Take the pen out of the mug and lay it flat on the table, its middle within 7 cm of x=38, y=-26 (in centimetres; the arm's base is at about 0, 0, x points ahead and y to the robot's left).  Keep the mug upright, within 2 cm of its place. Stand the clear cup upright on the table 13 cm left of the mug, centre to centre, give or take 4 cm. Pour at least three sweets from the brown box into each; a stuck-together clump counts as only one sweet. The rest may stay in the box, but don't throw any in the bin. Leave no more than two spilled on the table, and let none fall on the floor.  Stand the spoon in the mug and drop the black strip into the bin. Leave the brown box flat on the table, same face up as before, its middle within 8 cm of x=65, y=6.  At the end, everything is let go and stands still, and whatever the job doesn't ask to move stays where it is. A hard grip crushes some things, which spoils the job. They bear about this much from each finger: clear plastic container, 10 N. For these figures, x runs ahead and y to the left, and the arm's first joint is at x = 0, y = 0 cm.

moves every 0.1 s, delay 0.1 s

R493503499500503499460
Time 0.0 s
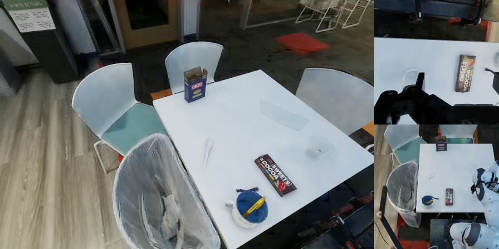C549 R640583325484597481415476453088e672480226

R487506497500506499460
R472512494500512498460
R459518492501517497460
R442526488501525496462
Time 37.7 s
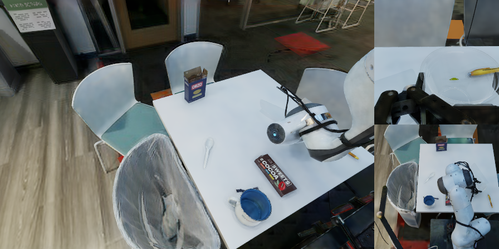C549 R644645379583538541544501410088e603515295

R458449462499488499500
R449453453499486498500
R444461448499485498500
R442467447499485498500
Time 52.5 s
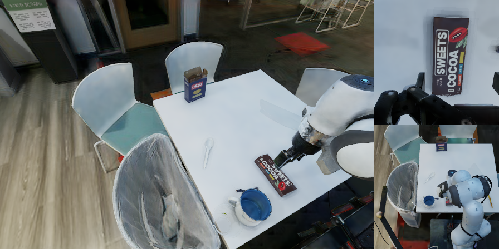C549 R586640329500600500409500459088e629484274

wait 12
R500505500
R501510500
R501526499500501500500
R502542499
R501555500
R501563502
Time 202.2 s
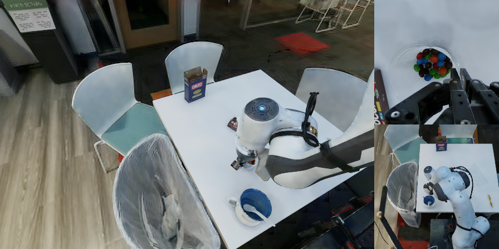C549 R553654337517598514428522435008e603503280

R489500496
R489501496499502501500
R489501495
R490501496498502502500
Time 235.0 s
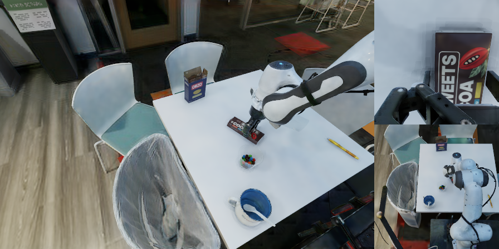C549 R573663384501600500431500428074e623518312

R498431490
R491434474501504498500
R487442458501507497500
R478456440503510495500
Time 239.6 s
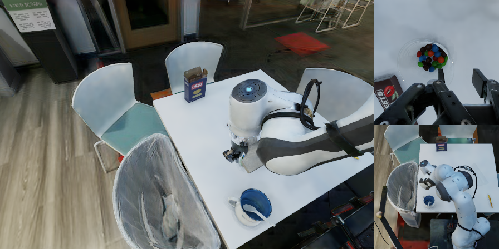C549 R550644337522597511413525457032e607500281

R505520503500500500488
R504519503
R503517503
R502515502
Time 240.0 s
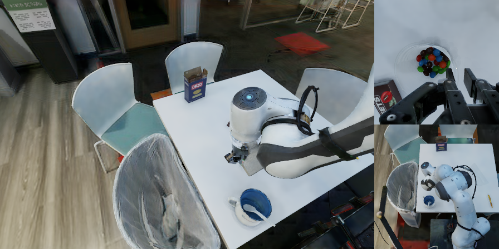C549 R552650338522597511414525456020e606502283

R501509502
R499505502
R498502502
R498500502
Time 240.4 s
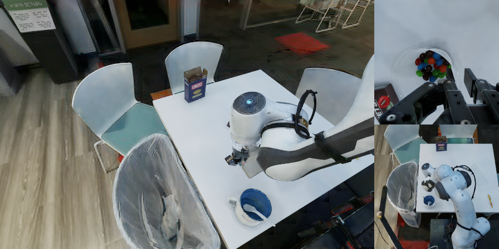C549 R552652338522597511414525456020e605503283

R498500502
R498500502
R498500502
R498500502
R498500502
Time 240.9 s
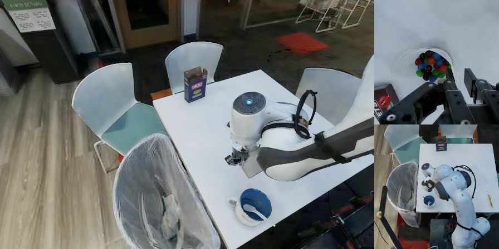C549 R552652338522597511413525457020e605503283

R498500502
hold
hold
hold
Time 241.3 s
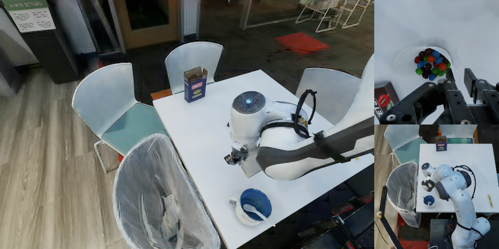C549 R552652338522597511413525457020e605503283

hold
hold
hold
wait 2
R501500499499500500489
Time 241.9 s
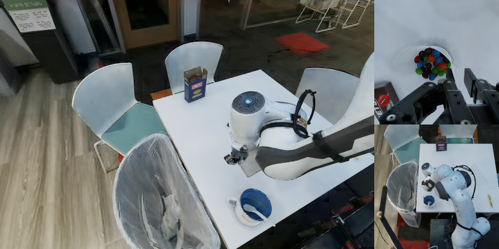C549 R552652338522597511413525457020e604504284

R501500499499500500489
R502500499501500497491
R502500499502500495500
R501500499504500491500
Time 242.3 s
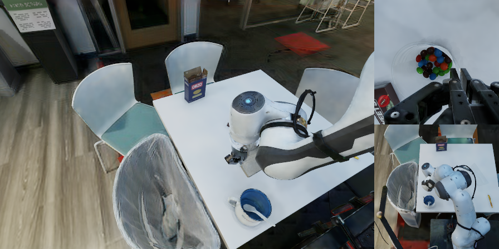C549 R552652338523597511413526457009e604504284

R500500499506500489500
R499500500507500487500
R499501502508500486500
R499501503509500485500
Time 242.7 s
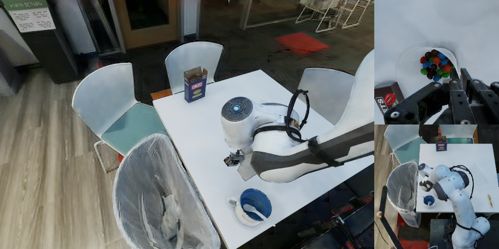C549 R553652337532594514416535458009e601506282

R499501504509500485500
R499501505509500486500
R500501505508500487500
R500501505508500487500
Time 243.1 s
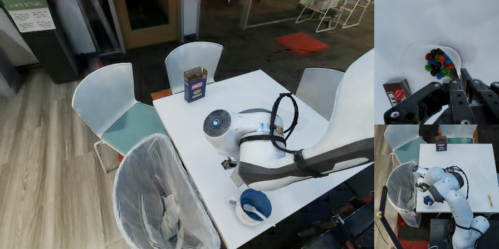C549 R553652337546586521423551461009e595510279

R501501505508500487500
R500500505508500487500
R499500505508500487500
R499498505506500490500
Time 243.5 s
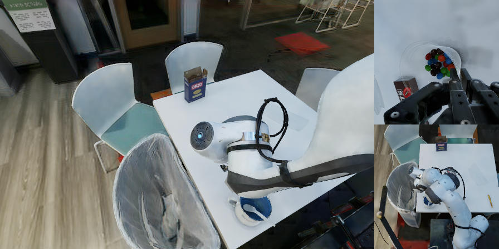C549 R554652338557578526430562465009e591515277

R499497505505500494500
R499495505503500497500
R500493505503500498500
R501492504501499500500
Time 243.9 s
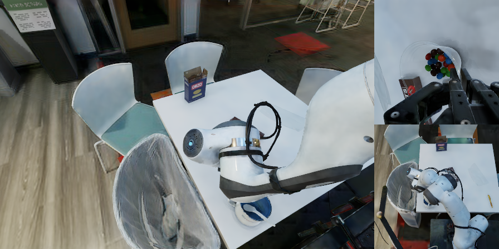C549 R554652339560575528433566467009e589518276

R501492502500499502500
R501492500498499506500
R500492500496499509500
R502492499494499512500
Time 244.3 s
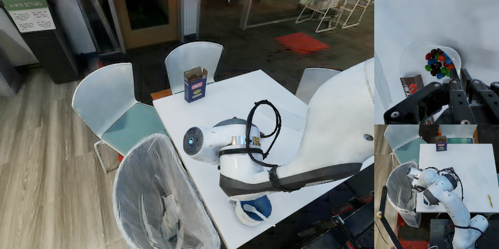C549 R553652340558577528431564467009e590517276

R505491496493499513500
R506492493493499511500
R506492489494499508500
R504493487495499505500
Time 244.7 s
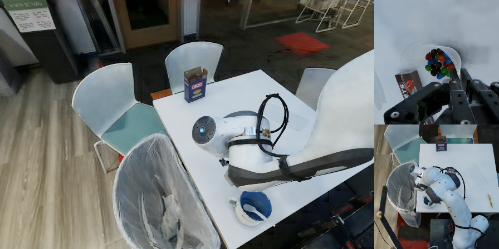C549 R554651343551582526426557465009e592514278

R503495486495499503500
R502496487496499503500
R502496488496500503500
R503496491497500502500
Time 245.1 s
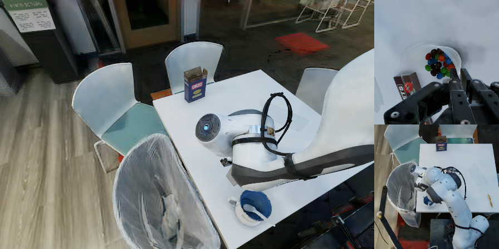C549 R554651341549584525425555464009e594512278

R503495495
R502497498
hold
hold
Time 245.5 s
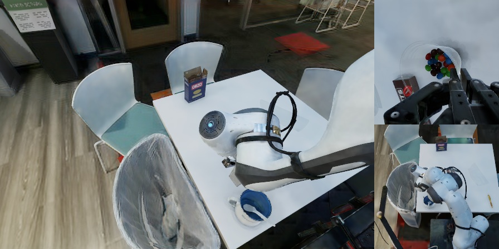C549 R554649339548585523424553463009e595510277

R499502502
R499502502
R499502502
R499502502
R498502502
R498502501
R498502501
R498502501
R498502501
R498502501
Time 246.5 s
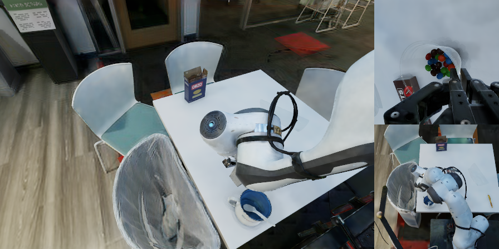C549 R555649339548585523424553462009e595510277

R498501502
R498501502
R498500502
hold
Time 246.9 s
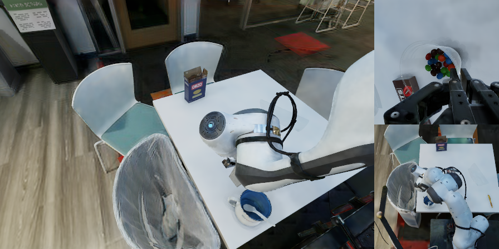C549 R554650339548584523424554463009e595510277

hold
hold
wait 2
R504498501497500506500
R507496502494500512500
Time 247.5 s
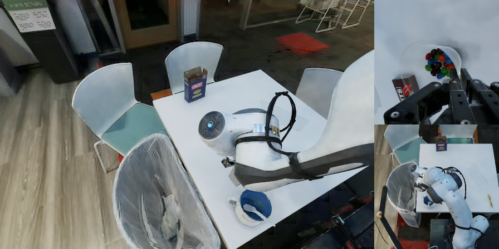C549 R554650339548585523424553463009e595510278

R511493503491500518500
R518488503489500521500
R521483500488499522500
R521480496488499523500
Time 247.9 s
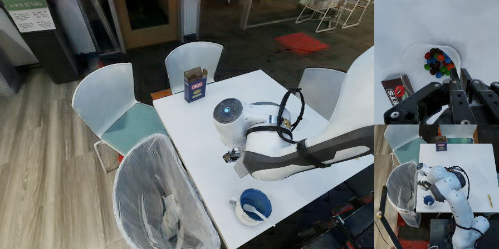C549 R554651343535592517417539460009e600507281

R521480493488499522500
R520481492488499522500
R520482492489498522500
R520483493490498522500
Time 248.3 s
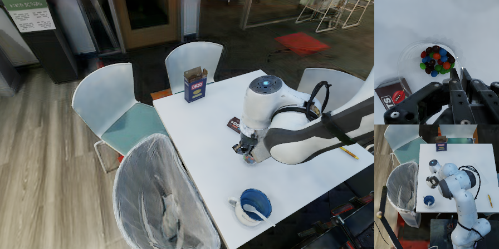C549 R559648345511599504410512458009e613500288

R522484495490498521500
R523485496491498521500
R523486497491498521500
R522487499492499521500
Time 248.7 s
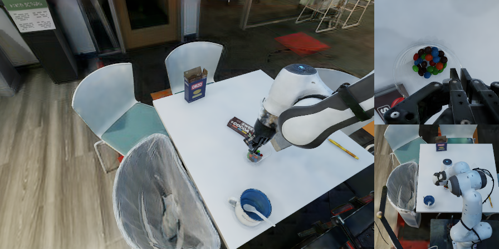C549 R564646347489599493410487458009e626497294

R521488499493499520500
R520489500493499520500
R518492500493498520500
R516496500492498520500
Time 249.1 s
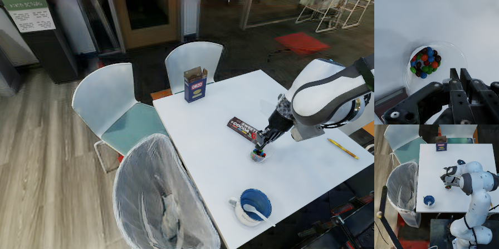C549 R569643348472595485414468460009e638496300

R513498498491498520500
R509499497491498520500
R505498497491499521500
R502497499491499521500
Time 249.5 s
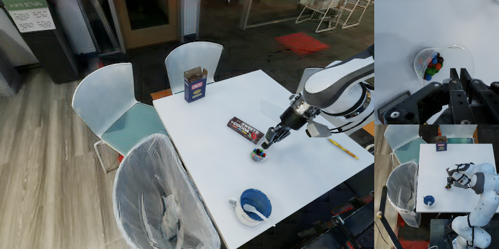C549 R574644349455586477422449463009e653500306

R500496501491499521500
R500495502491499520500
R499495503491499520500
R499494503491499520500
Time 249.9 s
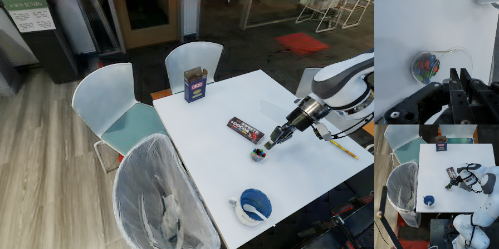C549 R577644349438572469434431470009e666507312

R497494502494499515500
R496494502497499510500
R494494500499499506500
R493492498500499503500
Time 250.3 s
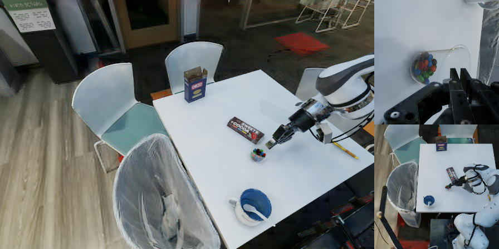C549 R578645351431563466442423474009e673513314

R495491497
R497492497
R500494498
R502496498
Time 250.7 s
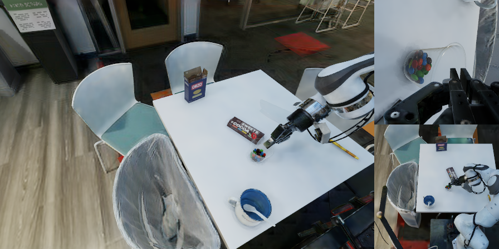C549 R575643350429562466444421473009e674514315

R504497498
R503499498
R503499497
R502500497
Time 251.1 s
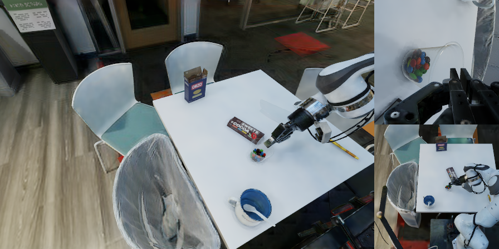C549 R576643351429561466445421473009e674514315

R501500497
R501500497
R501500498
hold
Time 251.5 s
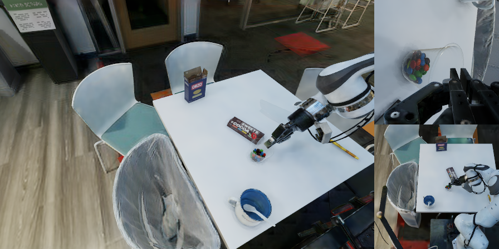C549 R576643350429561465445421473009e674514314

hold
hold
hold
hold
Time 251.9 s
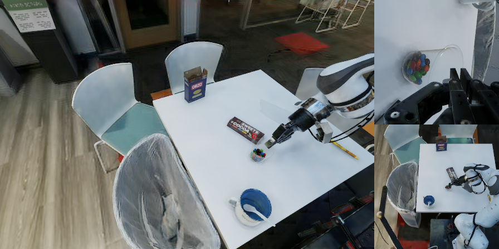C549 R576642350429562465444421473009e674513314

hold
R499498500501500498513
R498496500502500495513
R495490498505500489511
R492484497508500482500
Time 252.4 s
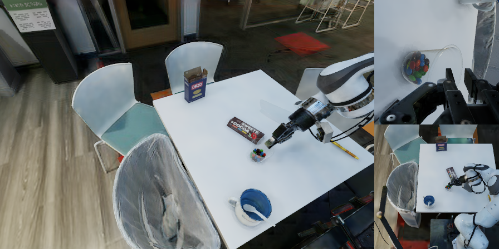C549 R576642350431563466443423472023e671510313

R489485496511501476500
R488487494513500472500
R491493494514500470500
R494499495515500470500
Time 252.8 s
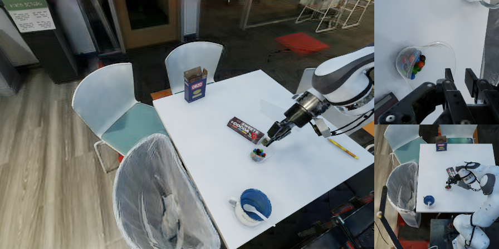C549 R570638348446580473429440464023e658501306

R497502497515501470500
R497504498515501471500
R496504499514502472500
R494504499514502473500
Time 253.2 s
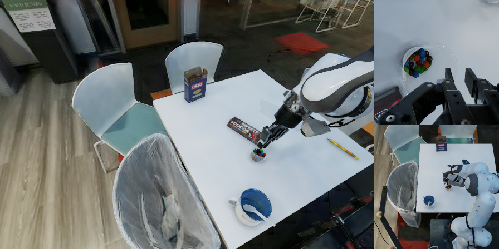C549 R568639346472595484415468457023e641493297

R493504499515502474500
R491505500515501474500
R490506501513501475500
R491507502512501476500
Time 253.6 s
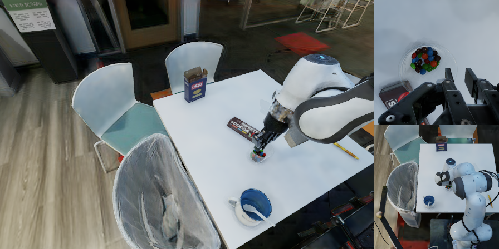C549 R565638344497600499411497455023e627491288

R494509505510502479500
R497512507508502482500
R501522509506501487500
R504532512504501490500
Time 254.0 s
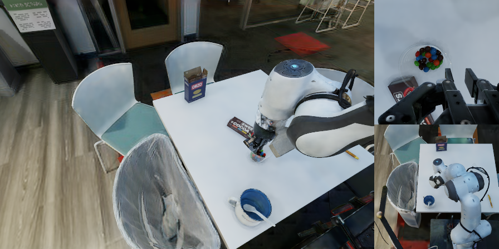C549 R563637342513599507411515456023e620492283

R506539512502501493500
R507542512501500495500
R505541512501500496500
R502539511501499497500
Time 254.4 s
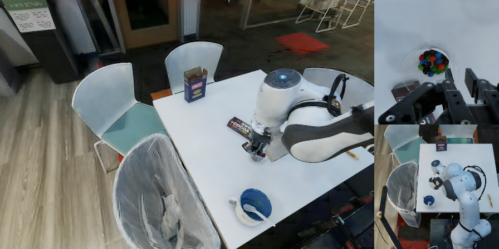C549 R565643343517598508412519457023e616495285

R500535510
R499531509
R498525508
R498520508
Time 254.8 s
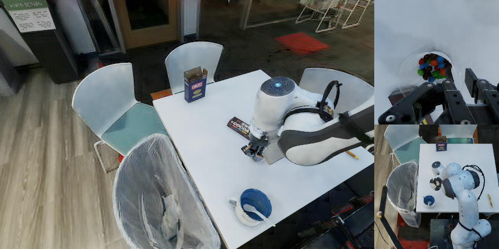C549 R566649344518598507412520457023e614498287

R498517507
R498515507
R498515507
R498515506
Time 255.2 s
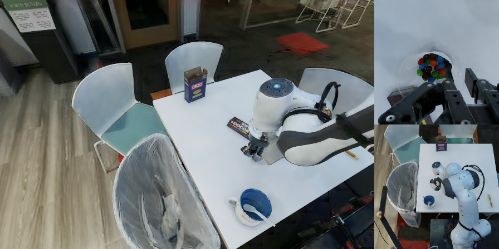C549 R566650345518598508412520457023e613499288

R498515505
R498512504
R499507503
R499501502
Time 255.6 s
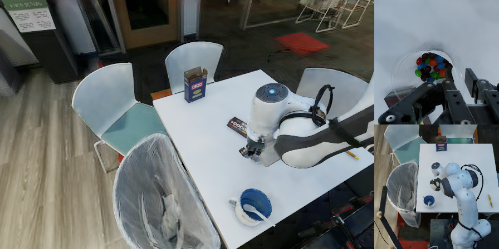C549 R566654346520598509413521456023e611501289

R500498501
R500496499
R501496498
R502497498
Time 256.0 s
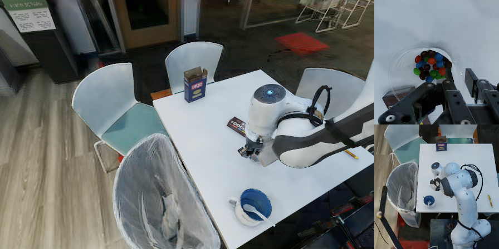C549 R565654347519598509413521456023e611502290

R502497498
R502497498
R502497498
R502497498
R502497498
R502497498
R503498497
R503499497
R503500498
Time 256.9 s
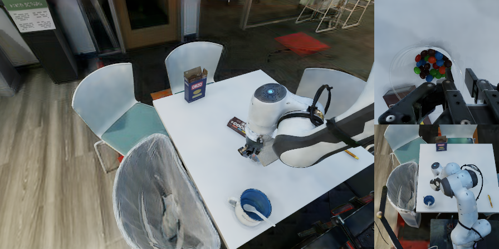C549 R565654347519598509413521456023e611502290

R502500499
hold
hold
hold
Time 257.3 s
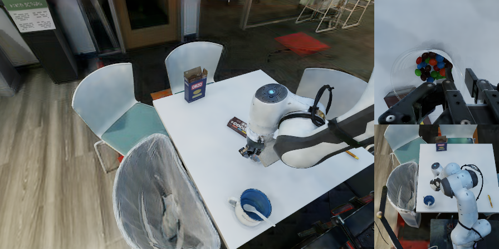C549 R566654346519598509413521456023e611502289

hold
R497500500500500500486
R494500499500500500486
R494500499500500500489
R494500499
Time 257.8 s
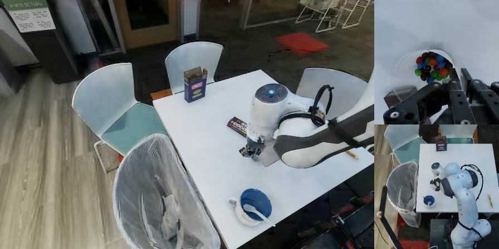C549 R565653346519598509413521456008e611502289

R495500500499501503500
R495500500498501505500
R496500501497501507500
R496501500496501509500
